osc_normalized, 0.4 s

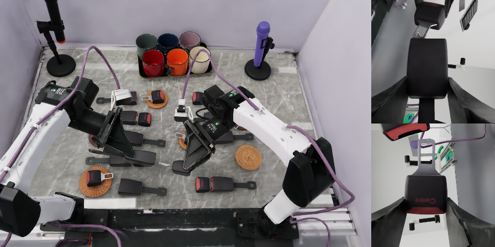R 104 -28 278, -59 78 -18, 17 -9 -98, 50. L 117 114 306, -24 -94 -26, -21 -21 95, 48. Camera -165 12 963, 49 -4 -87, 2 -100 6

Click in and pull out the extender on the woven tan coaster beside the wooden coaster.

[0.089, -0.064, -0.095, 0.025, -0.149, -0.066, 0.83, 0.096, -0.053, -0.147, 0.057, -0.151, -0.050, 0.91]
